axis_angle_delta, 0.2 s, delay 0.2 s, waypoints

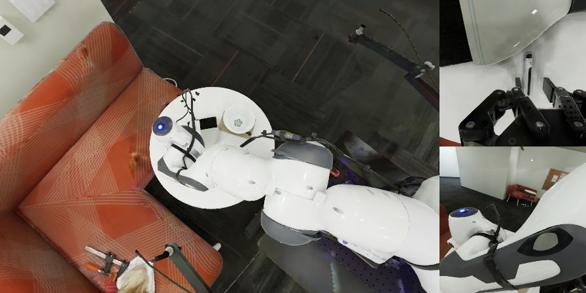R 682 183 24, -2 -2 -100, -72 70 0, 39. Camera 414 239 998, 15 -18 -97, -77 -64 0

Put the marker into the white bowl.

position: 1.1 0.3 -1.0; rotation: 0.62 -0.67 -0.41 1.9; gripper: 4.0
